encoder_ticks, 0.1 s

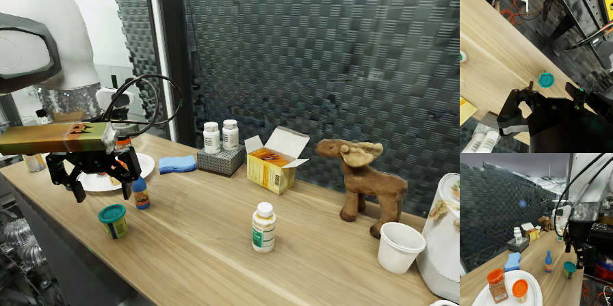R joints -1 -2 15 -149 0 147 -33, 424 106 92, 0 0 -100, -73 68 0, 79. Camera 317 -328 373, 65 62 -45, 68 -73 -2
2033,2023,2222,352,2044,3715,1678,79

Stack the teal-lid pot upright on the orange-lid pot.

2031,2039,2221,358,2047,3725,1657,79
